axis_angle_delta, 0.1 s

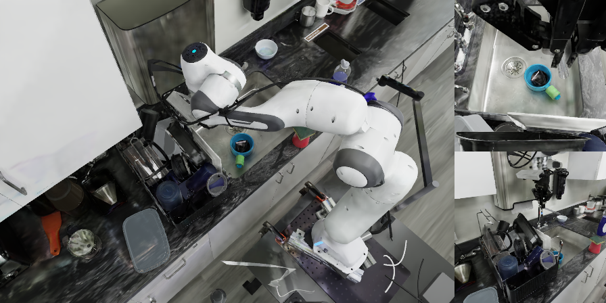R 568 110 378, 3 -10 -99, -100 0 -3, 9. Camera 46 510 1354, 34 -32 -89, -68 -73 0

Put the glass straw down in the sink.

position: 1.2 -6.4 -6.4; rotation: -0.78 -0.29 0.56 6.2; gripper: 0.0
